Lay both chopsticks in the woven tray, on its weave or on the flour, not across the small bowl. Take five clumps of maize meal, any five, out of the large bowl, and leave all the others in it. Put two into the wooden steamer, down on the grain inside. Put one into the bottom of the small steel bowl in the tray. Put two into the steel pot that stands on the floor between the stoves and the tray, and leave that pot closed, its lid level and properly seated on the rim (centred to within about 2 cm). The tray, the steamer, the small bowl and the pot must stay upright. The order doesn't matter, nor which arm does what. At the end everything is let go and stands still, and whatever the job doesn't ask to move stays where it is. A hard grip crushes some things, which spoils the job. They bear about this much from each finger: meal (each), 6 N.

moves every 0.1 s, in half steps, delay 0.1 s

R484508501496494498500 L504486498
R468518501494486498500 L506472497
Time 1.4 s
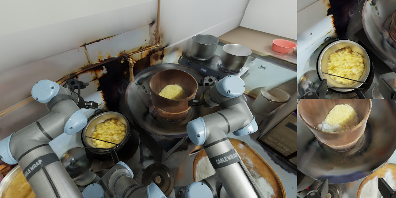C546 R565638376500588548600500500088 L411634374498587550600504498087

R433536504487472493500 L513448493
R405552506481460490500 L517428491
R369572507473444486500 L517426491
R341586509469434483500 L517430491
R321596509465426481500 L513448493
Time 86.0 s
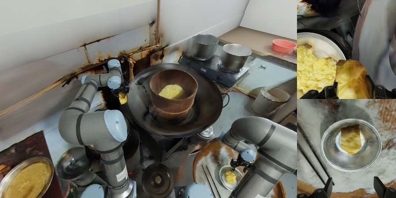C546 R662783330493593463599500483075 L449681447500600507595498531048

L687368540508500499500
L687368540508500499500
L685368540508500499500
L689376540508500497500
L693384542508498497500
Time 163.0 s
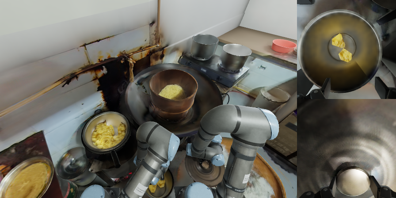C546 R601781343498598479600501492063 L511812344497600504506497600077

R424500492 L385316551494528499500
R391498489504504500490 L381318552494528499500
R349498483506506499490 L377322554496526498500
R319498481506508499490 L373326557496524498500
R297498477506508499490 L367332559496522498500
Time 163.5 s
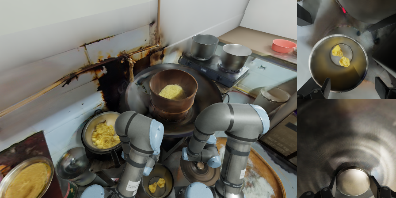C546 R584781342498598482599500490063 L493785352498600502520499598077

R286498472506508501490 L362336561496520498500
R280498471506508501490 L358342564496518498500
R276500469506508501490 L354346566498516498500
R275504475504506498490 L350350568498514498500
R273510479502506498490 L348354569498512498500
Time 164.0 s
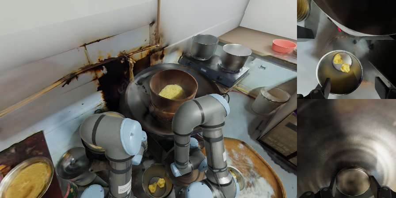C546 R554781339497599485599500486063 L474763361498600500529500596077

R288520486500504496490 L343358571498510498500
R300532493498504496490 L339362575498510498500
R332554498 L333376578498510500500
R358572498496500496490 L324390583496512500500
R394606495 L316416587496512502500
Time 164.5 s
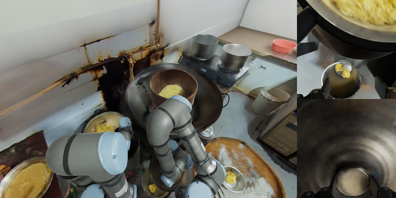C546 R523787339499599485599498484063 L448742374499600499535501594077

R422636493496496500490 L308436592494514501500
R443668491496494502490 L305462594492516501500
R457694488494492503490 L303482594492516503500
R465712487494492503490 L322498585490516503500
R469722485494490503490 L339508577492514503500
